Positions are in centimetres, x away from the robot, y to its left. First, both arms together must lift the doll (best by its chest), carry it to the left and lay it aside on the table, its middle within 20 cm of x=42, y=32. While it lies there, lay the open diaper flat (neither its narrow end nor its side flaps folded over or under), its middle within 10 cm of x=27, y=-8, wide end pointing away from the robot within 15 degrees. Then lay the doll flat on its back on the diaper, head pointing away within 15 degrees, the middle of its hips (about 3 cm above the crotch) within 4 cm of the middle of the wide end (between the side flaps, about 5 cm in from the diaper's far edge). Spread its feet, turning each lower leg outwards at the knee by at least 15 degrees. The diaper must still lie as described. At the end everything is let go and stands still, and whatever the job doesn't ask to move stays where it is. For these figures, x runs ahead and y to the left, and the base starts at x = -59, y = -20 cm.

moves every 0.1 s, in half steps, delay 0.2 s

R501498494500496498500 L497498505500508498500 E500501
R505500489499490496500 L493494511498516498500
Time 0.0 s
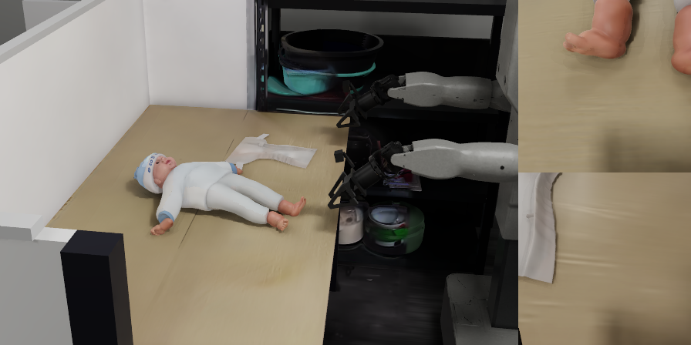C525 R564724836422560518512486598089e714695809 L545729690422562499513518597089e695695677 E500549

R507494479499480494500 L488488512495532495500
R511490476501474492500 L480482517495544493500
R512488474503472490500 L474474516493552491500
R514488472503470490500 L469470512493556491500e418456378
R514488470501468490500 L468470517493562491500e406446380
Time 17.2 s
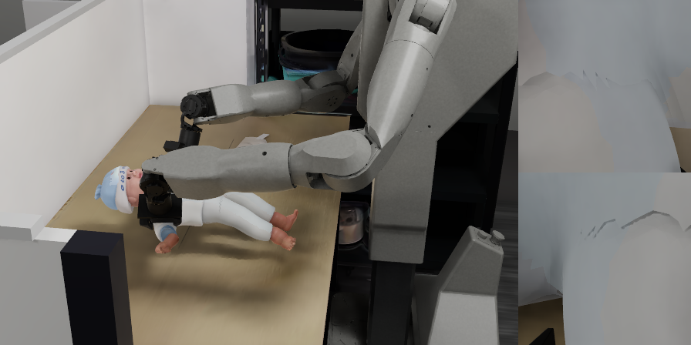C525 R441721690482588456406498535055e548678764 L438722632497587549600500507053e545656591 E500549

R501560433494496497490 L493556448
R502564453495498497490 L491560467
R500562474 L490554485
R500558488e487490492 L490546501
R501546494e484490504 L489532506
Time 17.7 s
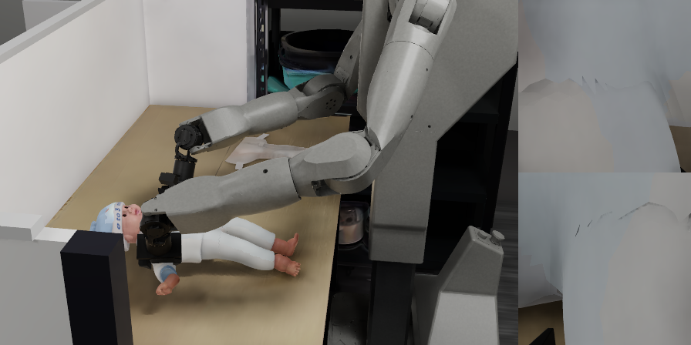C525 R440737675483587454406499533055e545675749 L438739618496587549600500509053e544658593 E500549

R498532498 L489522510
R498520498 L488516504
R501516496 L492516503
R503510495 L492512501
R505508495e497500506 L492508503
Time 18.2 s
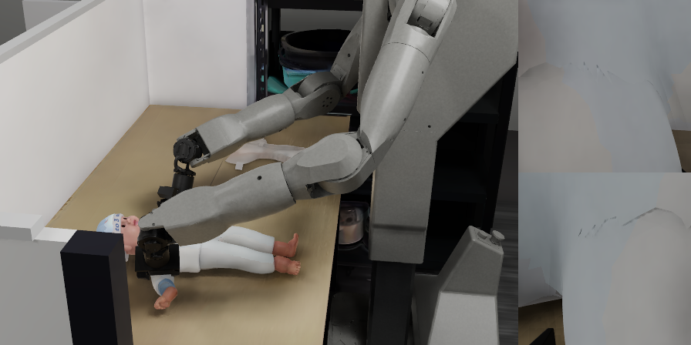C525 R439744675483587453406500534054e543673748 L437743618497586551600499509053e541660598 E500549

R504506501500498500514e496500513 L492506499498500502514
R503506506500498500512 L491506495498500502514
R501506510500498500523 L489506493498500502524
R494502513500504500514 L492496497502496498515
R493502511500504500520 L491492495502496498520
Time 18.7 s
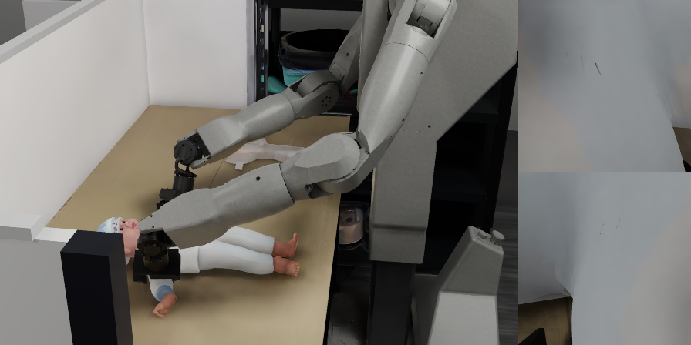C525 R440745675484587452405499531070e542673750 L437746617496587549600501507070e540660599 E500549

R494502515500504500513e491496521 L494492497502496498514
R494504513500504500508e491498519 L496494501502496498508
R489502520502506500500 L499494504502496498500
R484498518502508500500 L501496504503496495500
R489500512502506500500 L500496502501496496500
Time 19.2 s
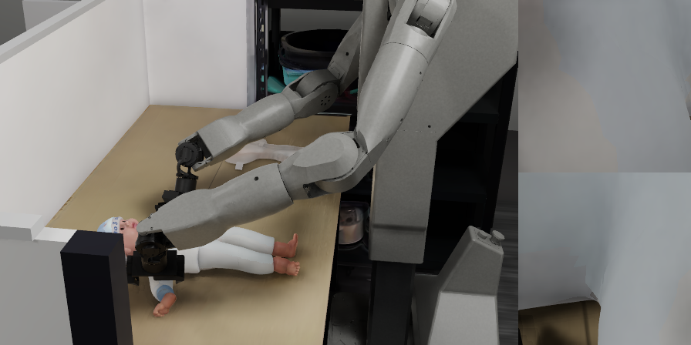C525 R441746674486586451404501529089e542673751 L435746616495587549600502507089e539660599 E500549

R493502509 L498494502
R493500509 L498494502
R495500507 L498494502
R497500506 L498496502
R499502504
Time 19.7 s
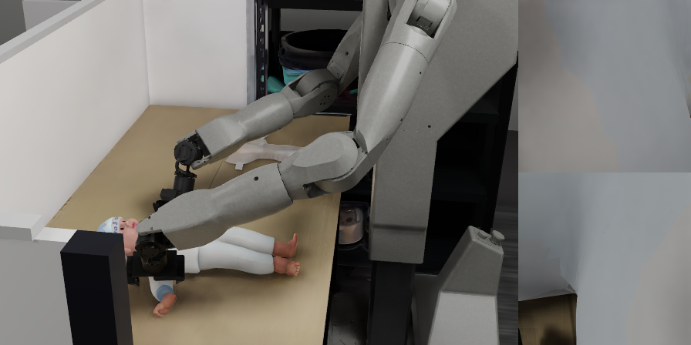C525 R440745675485586452405500531089e541673752 L435746616495587549600501508089e539660599 E500549

hold
hold
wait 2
R501488504 L499488496
R501474506 L501476492
R504448516 L502450484
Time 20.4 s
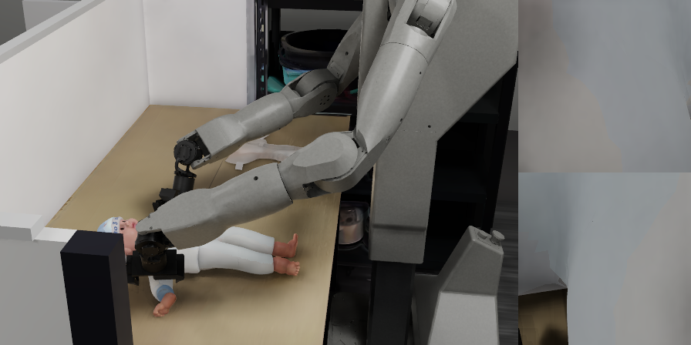C525 R440745676484587453405500532089e541673753 L435745617496587549600500508089e540659598 E500549

R509430521 L502428469
R518430540502494502500 L503426459
R528444559506488501500e502504589 L503434461500498502500
R544470589512478498493e501500613 L506458473
R550484612516470498493 L509478479
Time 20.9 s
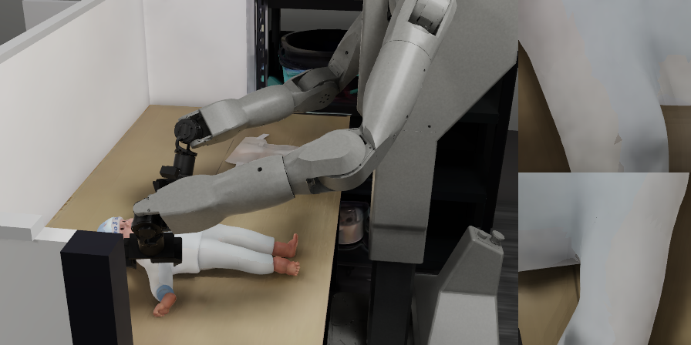C525 R443728681485587452404499528089e542674766 L435729613495586550600501508089e542656592 E500549

R548490633518468500490 L507488481502500498500
R551490636518466502494 L508490483
R559492635518462502491 L504492483
R565494634518460502494 L504492481502500502500
R565494638519460504491e531472621 L503490479
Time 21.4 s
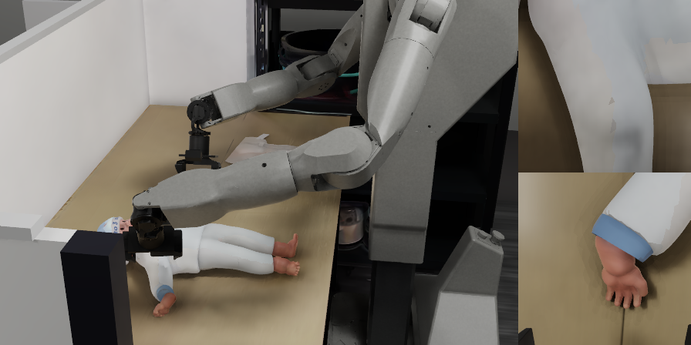C525 R457726707500592461400500502073e545672792 L436725610496585552600500508089e544653588 E500549

R564492643519460504494e537468620 L505490475502500500500
R566492640519460505491e540464618 L507492477
R567494636519460505494 L505490479502500500500
R567494634519462505491 L503488479
R567494634517462506494 L503490477502500502500
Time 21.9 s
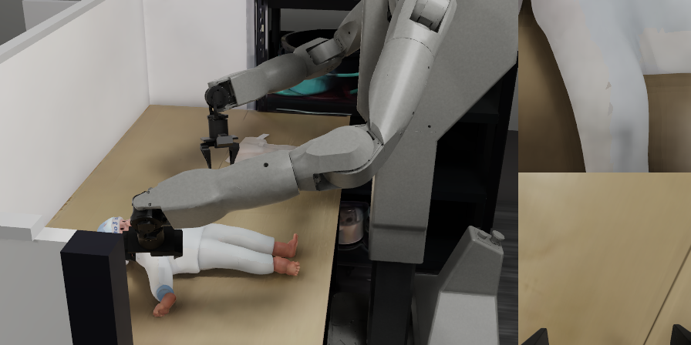C525 R472724736507597475405499470058e552665818 L436722607496584554600500508089e544652587 E500549

R565492634517462508491e557444605 L505490479502498500500
R567492636517462508495e562440603 L505492479504498499500
R569492636517462510494e570436599 L505492479
R569490638515460510500e580432596 L505492479
R571492636514460510500e585430591 L505490479502500500500
